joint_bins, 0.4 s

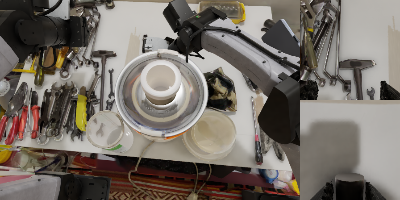R joints 38 148 130 -55 -21 -50, 408 83 21, 0 46 -89, 100 0 0, 30. L joints 0 86 71 -36 0 0, 406 309 186, 62 -1 -78, 0 -100 0, 56. Camera 86 67 600, 32 7 -94, 9 -100 -4

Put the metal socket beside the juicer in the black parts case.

128 128 128 128 128 128 29 128 128 128 128 128 128 153
